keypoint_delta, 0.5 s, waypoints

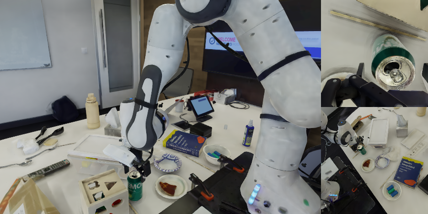R -90 548 632, 2 100 0, -82 1 57, 88. Camera 653, 1 34 94, 100 -3 0

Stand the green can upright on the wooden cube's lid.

R502517500498501499498500499
